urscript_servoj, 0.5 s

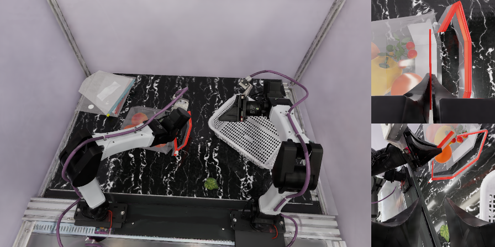R joints -2 95 75 -39 -71 -8, 336 -154 237, 19 94 -28, 60 -34 -73, 33. L joints -49 98 68 -18 -33 -19, 346 44 138, 78 -6 -62, -20 -97 -16, 2. Camera -188 -42 967, 55 4 -83, 6 -100 0
servoj([-0.0363, 1.6567, 1.3036, -0.6833, -1.2437, -0.1446]) # right
rq_move(160) # right
servoj([-0.8482, 1.7170, 1.1881, -0.3075, -0.5808, -0.3368]) # left
rq_move(251) # left

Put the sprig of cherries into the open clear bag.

servoj([-0.0363, 1.6567, 1.3036, -0.6833, -1.2410, -0.1446]) # right
servoj([-0.9115, 1.8926, 1.2185, -0.2253, -0.8152, -0.2056]) # left
rq_move(182) # left
